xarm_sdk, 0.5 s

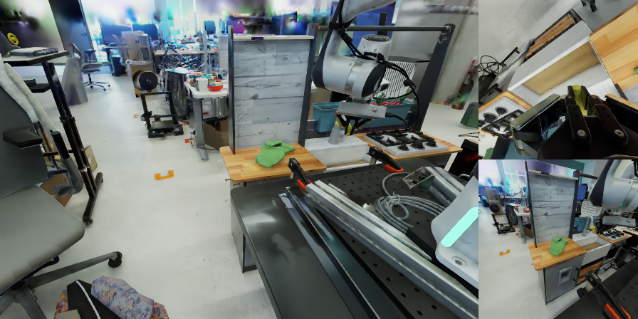R 569 -197 153, 29 -21 -93, 60 80 1, 13. Camera -139 415 497, 85 -22 -49, -25 -97 0
arm.set_servo_cartesian([569.1, -197.4, 152.9, 179.2, 20.9, 142.7])
arm.set_gripper_position(132)

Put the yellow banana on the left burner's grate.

arm.set_servo_cartesian([595.2, -370.5, 134.4, 180.0, 27.0, 127.6])
arm.set_gripper_position(3)
